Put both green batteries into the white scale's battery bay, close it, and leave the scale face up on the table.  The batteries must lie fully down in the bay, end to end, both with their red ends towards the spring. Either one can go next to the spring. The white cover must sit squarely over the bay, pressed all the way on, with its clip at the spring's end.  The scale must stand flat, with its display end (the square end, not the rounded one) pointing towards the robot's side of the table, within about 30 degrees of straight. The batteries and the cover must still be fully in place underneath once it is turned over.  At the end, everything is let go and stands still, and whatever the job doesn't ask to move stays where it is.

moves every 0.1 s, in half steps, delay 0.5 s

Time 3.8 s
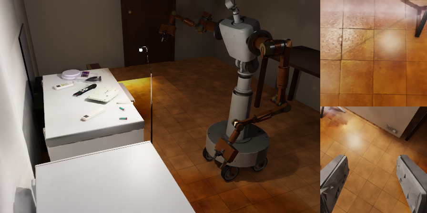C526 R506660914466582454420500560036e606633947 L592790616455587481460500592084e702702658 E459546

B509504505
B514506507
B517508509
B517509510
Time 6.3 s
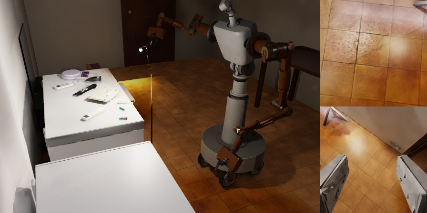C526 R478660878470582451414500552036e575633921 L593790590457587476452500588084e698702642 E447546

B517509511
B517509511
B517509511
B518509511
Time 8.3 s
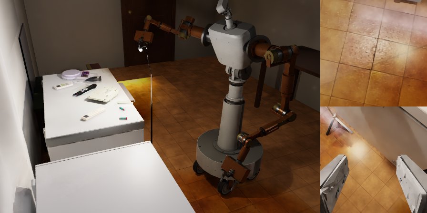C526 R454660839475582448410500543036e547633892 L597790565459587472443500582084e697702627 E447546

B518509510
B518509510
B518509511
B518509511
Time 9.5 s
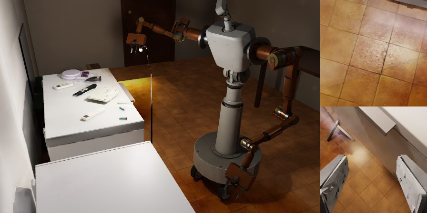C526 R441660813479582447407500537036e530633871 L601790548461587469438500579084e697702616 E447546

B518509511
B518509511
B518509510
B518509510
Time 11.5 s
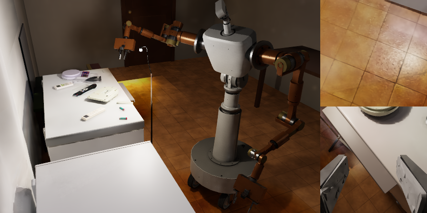C526 R424660772484582445404500528036e507633839 L609790524464587466431500572084e697702601 E447546

R499506488502502500500
R495510476506502499500
R493518457512502497500
R489524441514502496500
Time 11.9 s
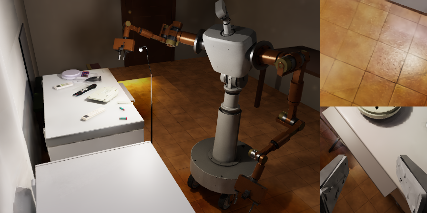C526 R424660771484582445404500528036e505632838 L609790523464587466431500572084e697702601 E447546

R483532417519502493500
R479536402523502493500
R475542384527502492500
R474548376531502490500
R475548372531502490500
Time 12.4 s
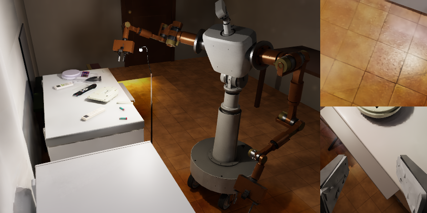C526 R423663764485586451405500530036e498629837 L609790523464587466431500572084e697702601 E447546

R475546370531502492500e324372376
R476542382529500492500e343352351
R476538392527500492500
R483536414523502493500
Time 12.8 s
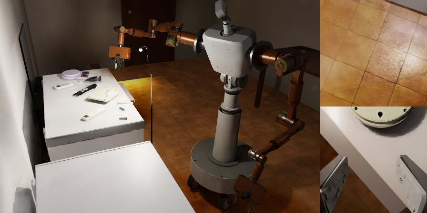C526 R418674738491596472406502535036e469612825 L609790523464587466431500572084e697702601 E447546

R489530429520502495500
R491518449512500497500
R496512468510500497500
R496506486
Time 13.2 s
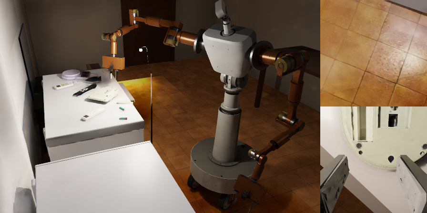C526 R413683714496600491407500537035e442589799 L609790523464587466431500572084e697702601 E447546

R498502496
hold
hold
hold
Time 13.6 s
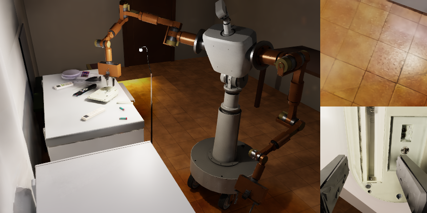C526 R411686703499600499407499538035e432578778 L610790523465587466430500572084e698702601 E447546

hold
R505506495
R511512491
R514524484
R516534480
R514538482
R510538485
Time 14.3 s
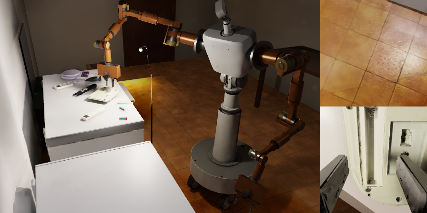C526 R411687703499600500408499538035e430577774 L610790523465587466430500572084e698702601 E447546

R505530491
R502522498
R500510500
hold
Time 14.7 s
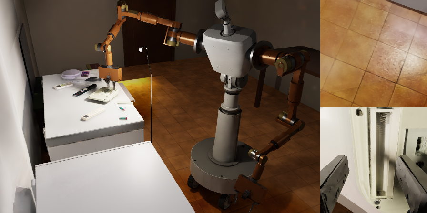C526 R414694699499600500408499538035e429577769 L610790523465587466431500572084e698702601 E447546

hold
hold
R500504500
R500508502
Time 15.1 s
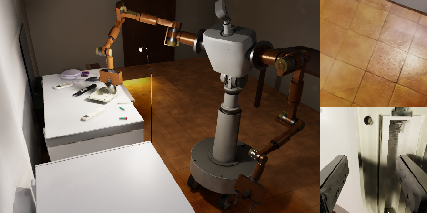C526 R415698698499600500408499538035e428577766 L610790523465587466431500572084e698702601 E447546

R500514502
R500518500
R500520500
R500520500
R500512502500500498477
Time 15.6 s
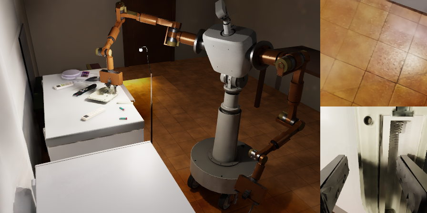C526 R415699698499600500408499538035e427578765 L610790523465587466431500572084e698702601 E447546

R500504502500500498477
R500500502500500500486
R500500500500500500486
R500500500500500500486
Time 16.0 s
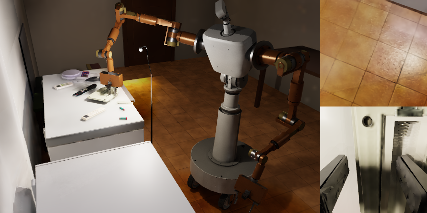C526 R415702698499600500408499538035e427578764 L610790523465587466431500572084e698702601 E447546

R500500498500504500490
R502500498500510500490
R503500496500518500490
R503500494500526500490
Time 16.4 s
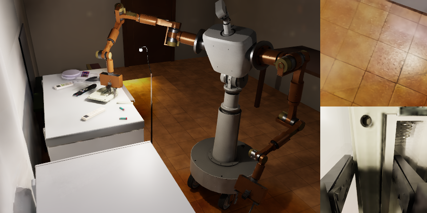C526 R414703698499600500408499540026e427579763 L610790523465587466431500572084e698702601 E447546

R505498491500534500490
R507498489500540500490
R507500491500546500490
R505500493500550498490
R505500495500552498490
R504500498500556500490
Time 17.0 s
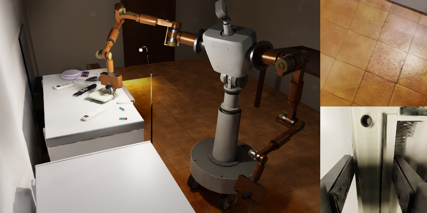C526 R415703697499600500417499556026e426578762 L610790523465587466431500572084e698702601 E447546

R502500502502554500490
R502500504502552500490
R501500508500552500490
R501500512500554500490
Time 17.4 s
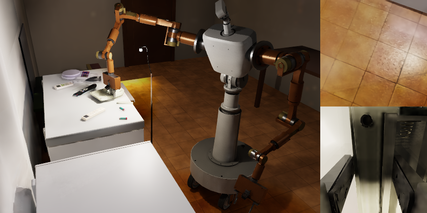C526 R416703695500600500442500582027e426578761 L610790523465587466431500572084e698702601 E447546

R500500516500554500490
R500500518500552500490
R500500520502552500490
R499500522502552500490
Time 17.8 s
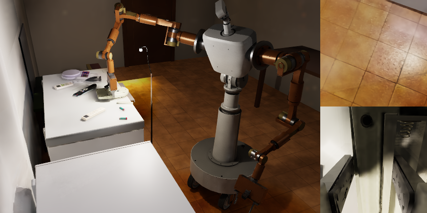C526 R416703695500600500484500599026e426577761 L610790523465587466431500572084e698702601 E447546

R499500524500548500490
R501500522500544500490
R502500518500536500490
R502500516500528500490
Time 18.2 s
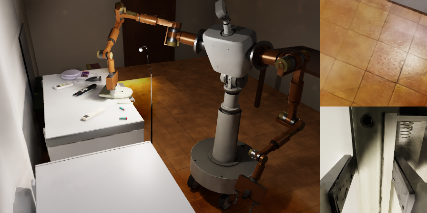C526 R416703698500600500519500598026e427577763 L610790523465587466430500572084e698702601 E447546

R502500514500520500490
R501500510500514500490
R501500506502508500514
R500500502502502500509
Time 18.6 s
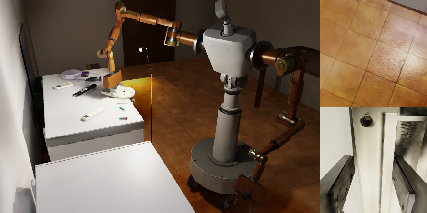C526 R416703702500600500551500586026e428577767 L610790523465587466430500572084e698702601 E447546

hold
hold
hold
hold
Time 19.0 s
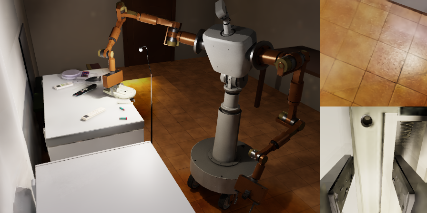C526 R416703704500600501558499581034e428577769 L610790523465587466430500572084e698702601 E447546

hold
hold
hold
hold
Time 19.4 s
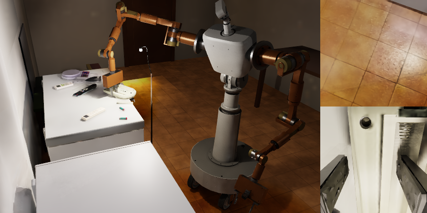C526 R416703704500600501558499581036e429577769 L610790523465587466431500572084e698702601 E447546

hold
R500490500
R500482502
R501472494498490500500
R504468485498480500500
R507466475500462504500
R510466467501446506500
R515478456501428506500
R518488449501414508500
R519496443499406508500
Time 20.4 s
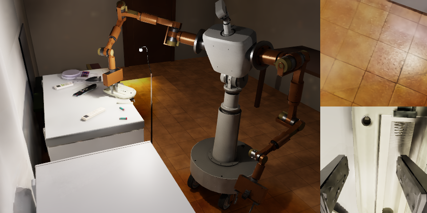C526 R417697703500600501549499587035e429575769 L610790523465587466431500572084e698702601 E447546

R519500441497402508500
R521500443495402509500
R521500443495402509500
R519500441493402507500
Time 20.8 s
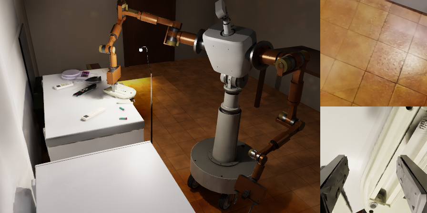C526 R420693696495600501503500600035e429574766 L609790523464587466431500572084e697702601 E447546

R519500441493402505500
R521500443492402503500
R521502443492402501500
R521502445490404499500
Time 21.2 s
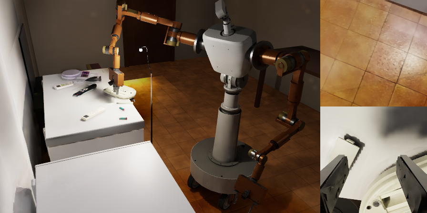C526 R424693682492599490427500568035e427574759 L609790523464587466431500572084e697702601 E447546

R523504447490406499500
R520510453492420497500
R517514460494430497500
R512518470496448499500
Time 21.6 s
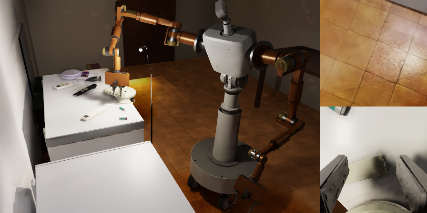C526 R428693672499598482400501508035e426576755 L609790523464587466431500572084e697702601 E447546

R511518476498462498500
R506516487500478498500
R501514494500492498500
R500506498
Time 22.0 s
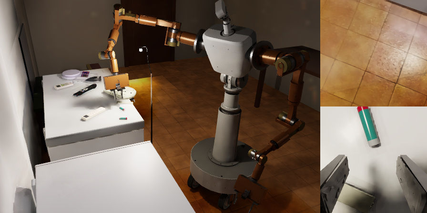C526 R431694662513597479415500447035e424581749 L609790523464587466431500572084e697702601 E447546

hold
hold
hold
R500514502
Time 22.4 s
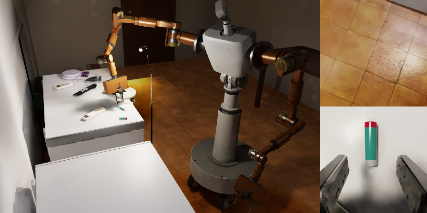C526 R433697658518596481426500433035e423584744 L609790523465587466431500572084e697702601 E447546

R501528506500500502500
R501540506
R501546504500502502500
R502534502
R502520502
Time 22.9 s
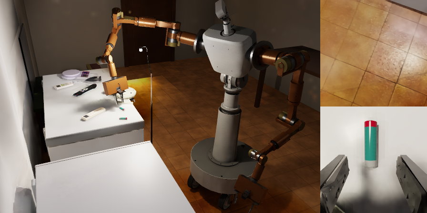C526 R433698658518596480426500433035e423586743 L609790523465587466431500572084e698702601 E447546

R500508500
hold
hold
hold
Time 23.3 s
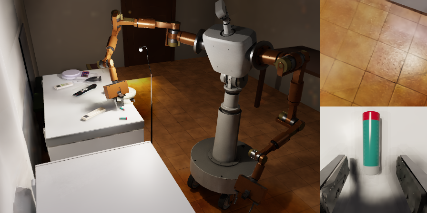C526 R433706659517597480426500433035e423588742 L609790523465587466431500572084e698702601 E447546

hold
R500500500500500500476
R500500500500500500476
R500500500500500500491
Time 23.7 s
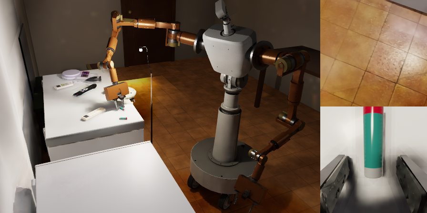C526 R433707659517597480426500433035e422589741 L609790523465587466431500572084e698702601 E447546

hold
hold
hold
R500500500500500500493
R500500500500500500493
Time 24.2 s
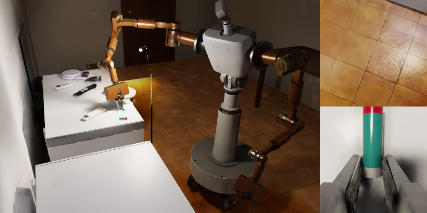C526 R433707659517597480426500433014e422589741 L609790523465587466431500572084e698702601 E447546

R500500500500500500494
R500498500500498500494
R500500500500500500494
R500488502
R501476504
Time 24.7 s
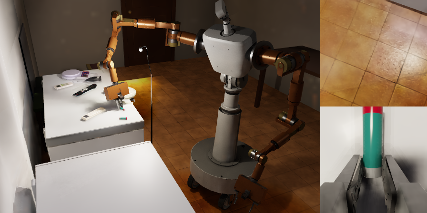C526 R433707659517597480426500433013e422589741 L609790523465587466431500572084e698702601 E447546

R500462502
R498450502500504500490
R497444510502522502490
R496444517502534502490
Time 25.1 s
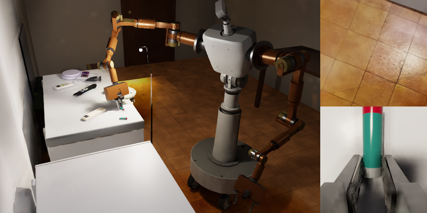C526 R433707659517597481426500433013e423588742 L609790523465587466431500572084e698702601 E447546

R492454529502552502490
R489466538504568503490
R488480548508584503490
R487492554508596501490
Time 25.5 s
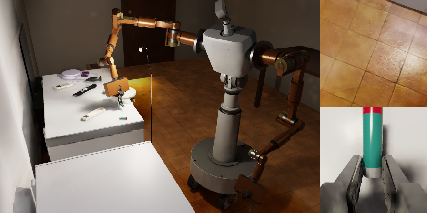C526 R433696660515597480419500442013e424583747 L610790523465587466431500572084e698702601 E447546

R487496560508598501490
R488498562508598499490
R487498560508600497490
R487498560508600497490
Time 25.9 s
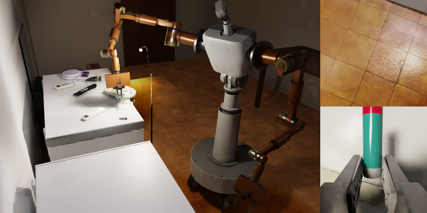C526 R432691670502598481400501495013e426577755 L610790523465587466431500572084e698702601 E447546

R487498560505600495490
R487498560505600493490
R487498560503600492490
R487500560501602490490
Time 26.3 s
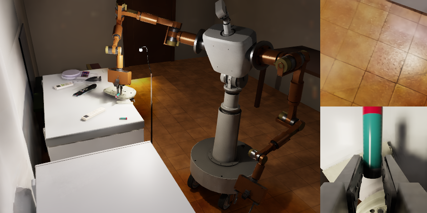C526 R429690682492599490425500566013e428573760 L610790523465587466431500572084e698702601 E447546

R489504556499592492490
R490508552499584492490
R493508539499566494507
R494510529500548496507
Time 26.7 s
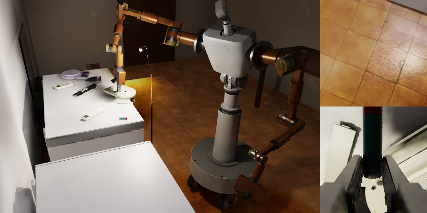C526 R427690693492600499482500598013e429573766 L610790523465587466431500572084e698702601 E447546

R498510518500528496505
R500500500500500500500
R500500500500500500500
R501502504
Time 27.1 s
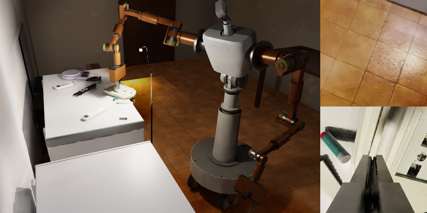C526 R424692704498600502547500588002e431576775 L609790523464587466431500572084e698702601 E447546

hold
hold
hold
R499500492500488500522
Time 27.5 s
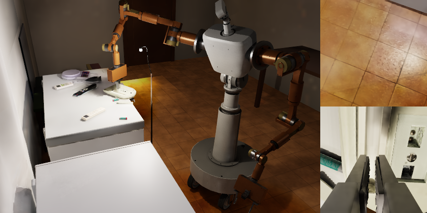C526 R424692705499600502553499585003e432576777 L609790523464587466431500572084e697702601 E447546

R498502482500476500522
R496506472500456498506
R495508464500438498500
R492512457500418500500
